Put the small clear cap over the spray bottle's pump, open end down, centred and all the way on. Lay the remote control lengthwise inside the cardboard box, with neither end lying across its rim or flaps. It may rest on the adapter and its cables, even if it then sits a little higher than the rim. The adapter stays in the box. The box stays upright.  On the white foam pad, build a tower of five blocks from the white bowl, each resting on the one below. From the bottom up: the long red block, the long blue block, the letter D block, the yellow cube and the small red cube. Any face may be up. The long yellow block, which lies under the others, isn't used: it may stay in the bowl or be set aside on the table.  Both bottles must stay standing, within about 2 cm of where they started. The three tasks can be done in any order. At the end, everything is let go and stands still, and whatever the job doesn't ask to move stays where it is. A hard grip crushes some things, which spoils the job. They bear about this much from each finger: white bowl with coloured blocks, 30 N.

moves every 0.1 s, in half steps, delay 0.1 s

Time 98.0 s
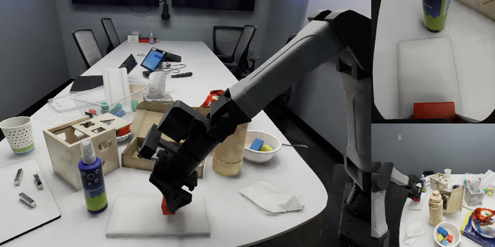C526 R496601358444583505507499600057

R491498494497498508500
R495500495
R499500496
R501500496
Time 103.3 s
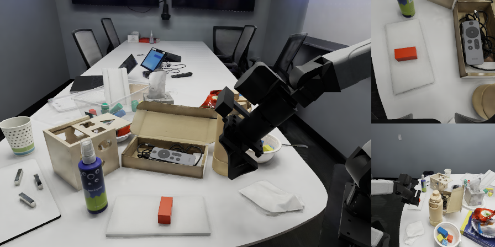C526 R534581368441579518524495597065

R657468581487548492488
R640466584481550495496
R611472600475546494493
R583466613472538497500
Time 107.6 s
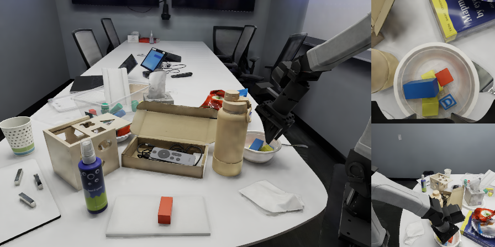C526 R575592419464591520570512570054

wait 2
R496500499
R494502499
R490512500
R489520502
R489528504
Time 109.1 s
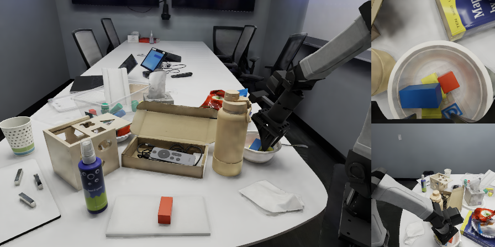C526 R573599419464591520569512572054

hold
hold
hold
hold
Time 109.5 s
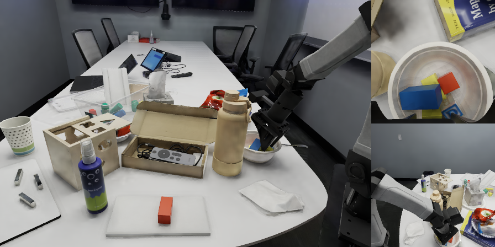C526 R572599419463591520570512571054

hold
hold
R500500500500500498494
R500500500500500498494
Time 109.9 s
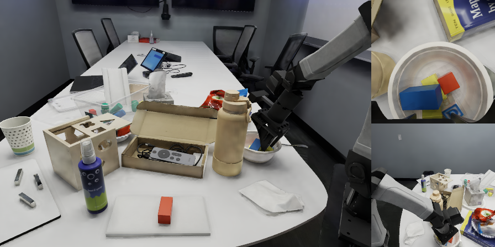C526 R572599419464591520570513570052

R502500500500500500488
R502500502500500500488
R502500502500500500488
R502500502500500500488
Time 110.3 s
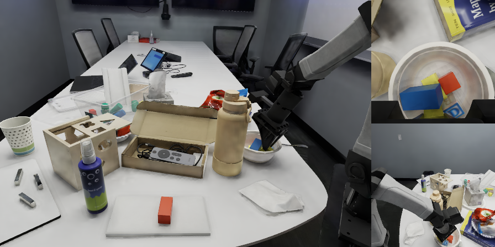C526 R572600419464591520570512570032

R502498502502500500488
R502498502502500500489
R502498502502500500490
R502498502502500500494
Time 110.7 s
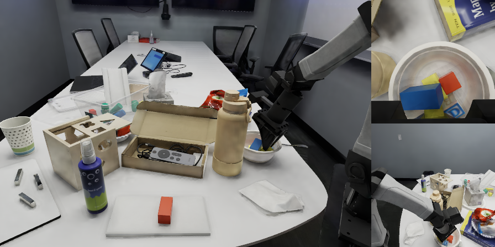C526 R572600419464591520570512570028

R502498502502500500494
R505478497502500500494
R508458491500500500504
R512424490
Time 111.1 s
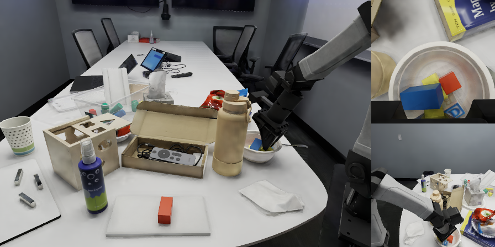C526 R572599419464591520570512570028

R514394490
R500374462510498502500
R486370425518498501500
R468394373518490501500
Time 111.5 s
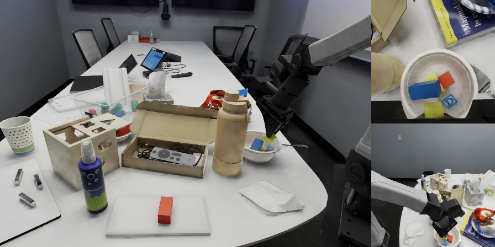C526 R572585418463589525570509571028

R451424344514482500500
R440468336501470494500
R435492343492464487500
R419506365486458475500
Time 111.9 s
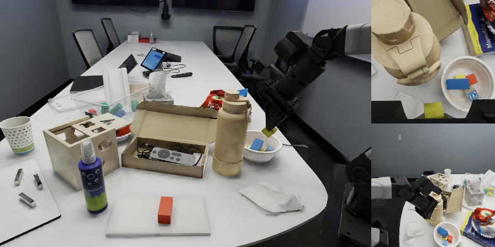C526 R561570396455584529555501583028

R408512381485456467500
R390516405488460460500
R377518421495464459500
R374534430501472460500
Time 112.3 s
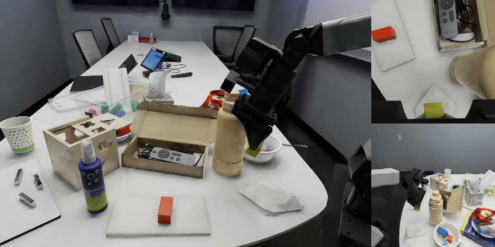C526 R543574377465593510527500596028

R377548433502476462500
R387566435508484463500
R395578438510488465500
R416582445513492472500
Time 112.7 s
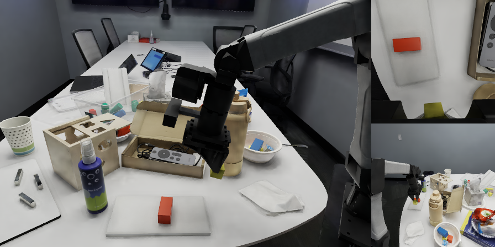C526 R519584365483598506510495599028

R435580455514498476500
R466562472513502484500
R483544483510504489500
R497520493507504495500
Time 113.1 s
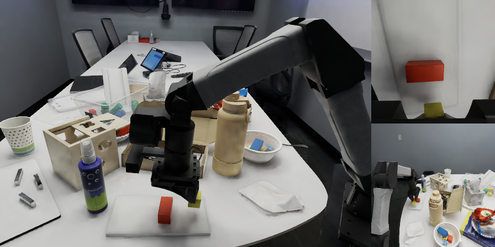C526 R509598358494599511504489599028

R494504499
R492498499
R492498497
R493498495
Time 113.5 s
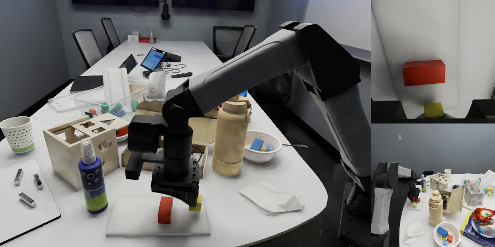C526 R509600358496599513505487599028

R493498495
R495498495
R499500496
hold
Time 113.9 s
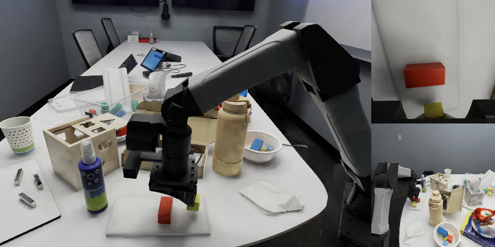C526 R508599357495599514506486599028

R504502499
hold
hold
hold
hold
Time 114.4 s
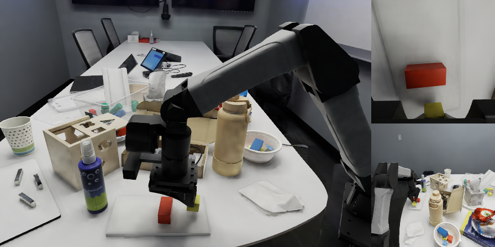C526 R508600357495599514506486599028

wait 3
R500506500
R500514498498500498500
R500520498
R501526496
R501526496496500499500
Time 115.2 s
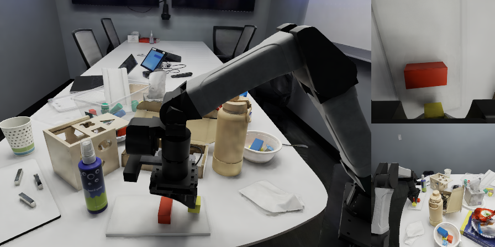C526 R509601357497599514505486599028

R498524498
R501522496
R503522496
R505518497
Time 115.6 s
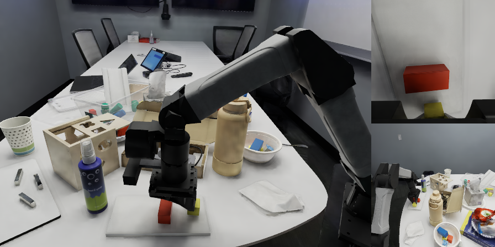C526 R508603357497599514505486599028

R503516496
R503514496
R503512496
R503512496
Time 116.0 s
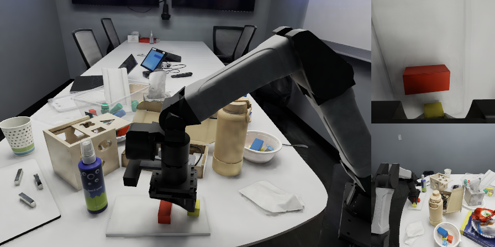C526 R508604357497599514506486599028

R505512497
R505510497
R502508498
hold
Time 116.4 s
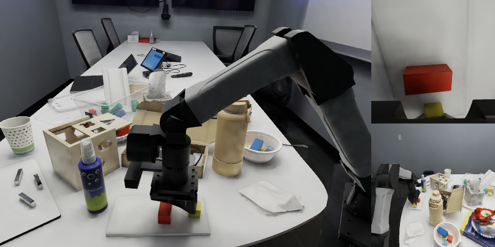C526 R509605357497599513505487599028

hold
hold
hold
hold
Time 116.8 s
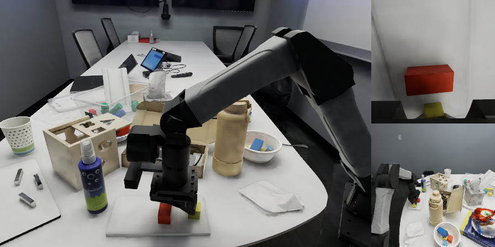C526 R509605356497599512505488599028

hold
R500500500500500500520
R500500500500500500520
R502500500500500500514
hold
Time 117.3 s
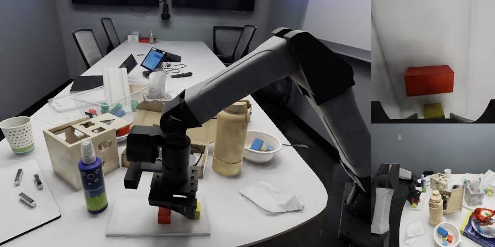C526 R508605356497599512505488599049

hold
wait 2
R503474496
R507452495
R498426514500508502500
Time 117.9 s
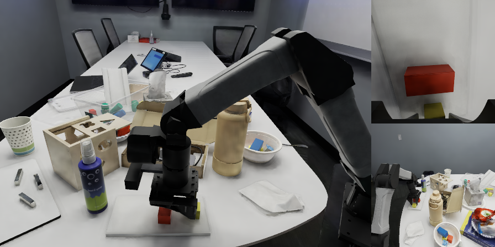C526 R509605356498599512505488599048

R486400534501518506500
R467378576502534514500
R465374616501550516500
R482380643501560516500
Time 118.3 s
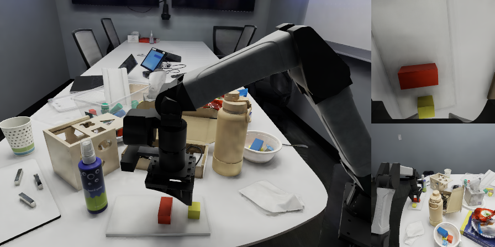C526 R506595362497599512514488598048

R501394650500562512500
R525418642499562508494
R537430632497560506494
R552442628495560507500
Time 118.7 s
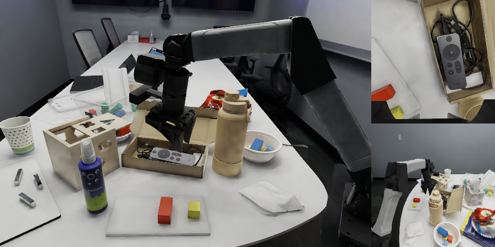C526 R502578389489598516547491588041

R560444628494562511500
R574448626496564513500
R579448623497568518500
R591454610497572520500
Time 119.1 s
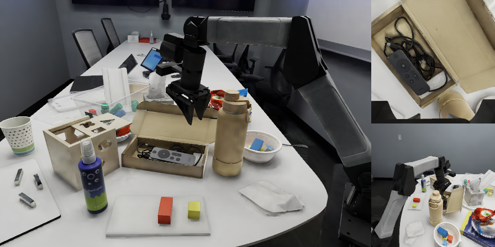C526 R512572412489598519574495567042

R597448601498576524500
R609454579498580526500
R613462563499586528500
R614486531498588526500
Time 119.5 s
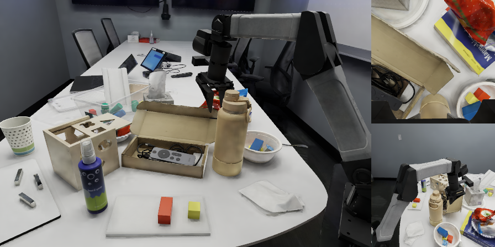C526 R531571429492598519595502532042

R609506512498590524500
R600528486496588522500
R592540473497588520500
R573542463499578516500
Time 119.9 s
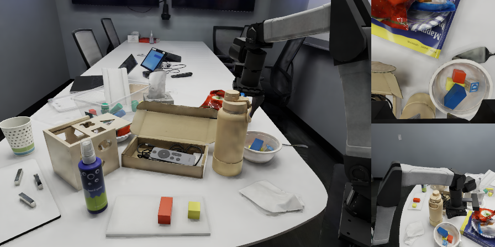C526 R553577427496599514599506485042

R557540463502570514500
R532528479506552513500
R515518492510538512500
R500500512512524510500
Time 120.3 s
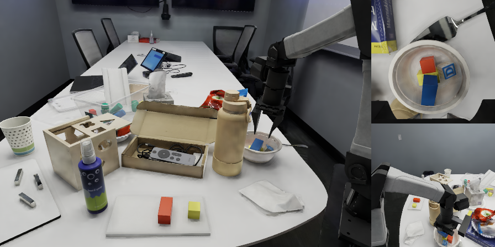C526 R565587417499600508589505455042

R493488519515514509500
R490478521513508508500
R493478517511506506500
R496478512509504506500
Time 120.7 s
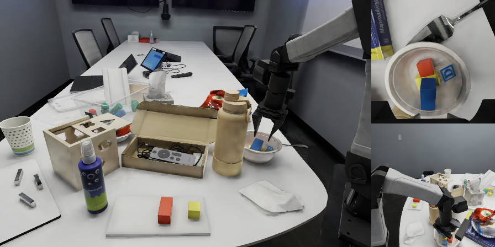C526 R565589418498599511586507449042

R498478510509504506500
R499480508507504505500
R499488504
hold
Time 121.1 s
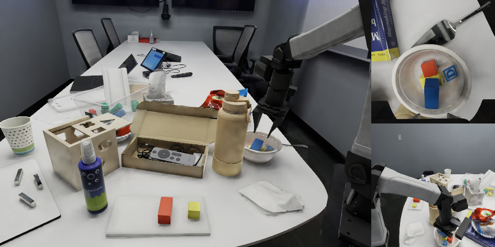C526 R564586419496599515585512448042

R500504498
R500504498
R500504498
R500504498
R500504498
R500504498
hold
R495522505499500496506
R490540511497502493506
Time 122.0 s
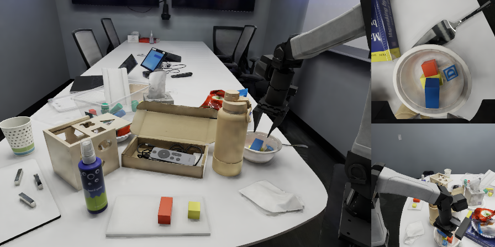C526 R564586419495599515584512448043

R490544509497502493505
R493538505497502495500
R495534505
R494538509
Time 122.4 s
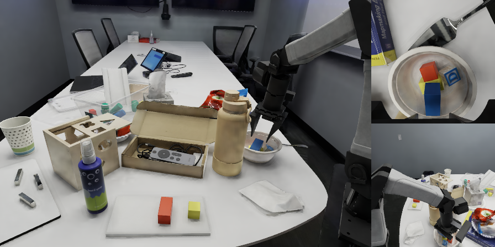C526 R564591420496599513583510446048

R494548509
R495554507
R497548506
R497540506
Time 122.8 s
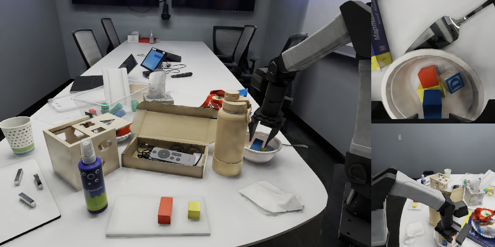C526 R564597420496599512583510445048

R497526506
R495516505
R495510505
R497510504
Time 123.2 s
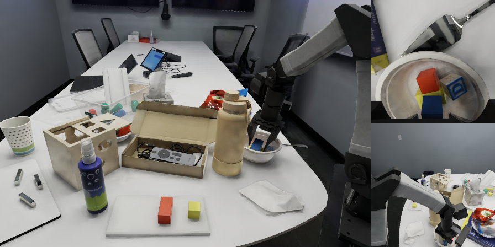C526 R563600421496599513583511445048

R498510500
R498510500
R500508500
hold
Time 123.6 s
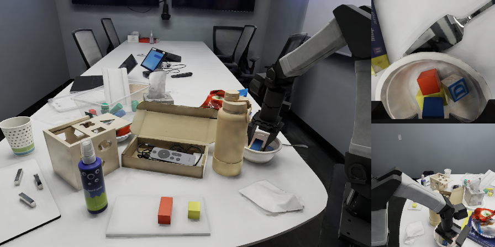C526 R563601421496599513583510446048

hold
hold
hold
hold
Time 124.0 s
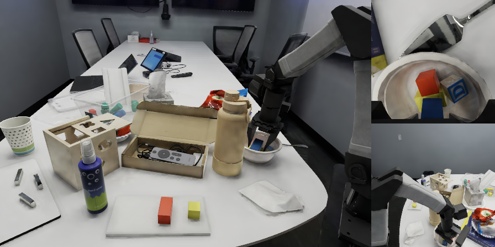C526 R563601421498599513584509446048

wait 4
R498498502
R498498502500500500494
R498498502500500500494
R498498502500500500488
R500500498500500500488
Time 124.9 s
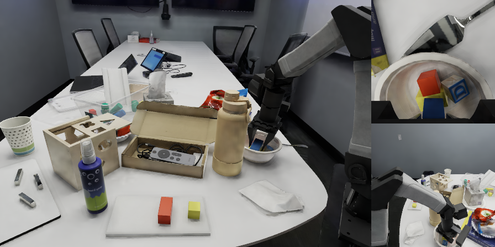C526 R563601421497599513584509446039

R503500496498500500494
R500500498500500500489
R501502496500500500488
R503502496498500500490
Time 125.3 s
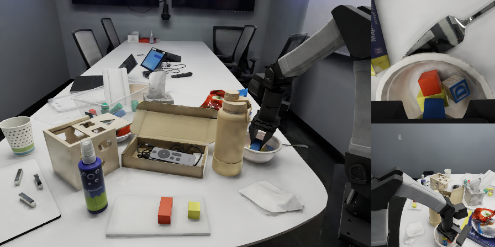C526 R563601421497599514584510446026

R503502496498500500491
R503502496498500500494
R503502496498500500494
R505482493498500500504
